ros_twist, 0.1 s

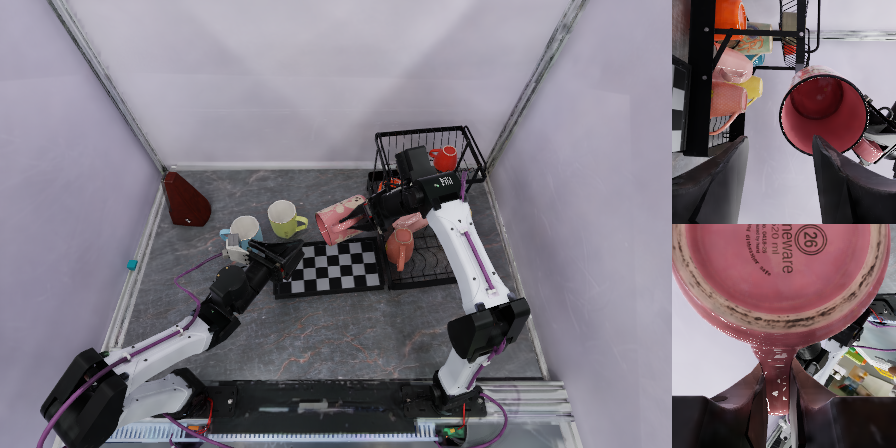R 331 -68 311, 18 71 -68, -69 -40 -60, 13. L 307 52 230, 86 -51 -8, 6 -5 100, 48. Camera -94 -40 981, 53 0 -85, 0 -100 0

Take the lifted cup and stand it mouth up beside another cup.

right_twist: {linear: {x: -0.004, y: 0.001, z: 0.004}, angular: {x: 0.02, y: -0.03, z: -0.01}}
right_gripper: {position: 0.000}
left_twist: {linear: {x: 0.002, y: 0.001, z: 0.003}, angular: {x: 0.03, y: -0.04, z: 0.03}}
left_gripper: {position: 0.048}
